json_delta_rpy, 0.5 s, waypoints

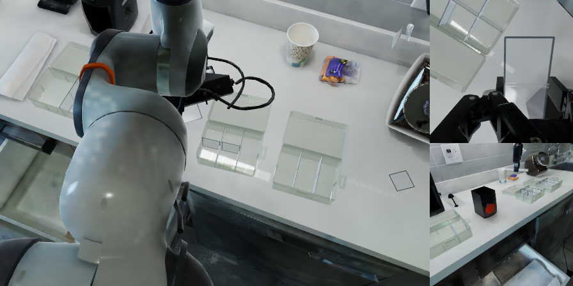R 493 -36 193, 7 2 -100, -40 92 -1, 50. Camera -1 -151 962, 45 4 -89, 9 -100 0

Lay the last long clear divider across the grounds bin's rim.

{"arm": {"position": {"x": -24.8, "y": 53.9, "z": -33.5}, "rotation": {"roll": -1.3, "pitch": 4.3, "yaw": 18.2}, "grip": 0.12}}
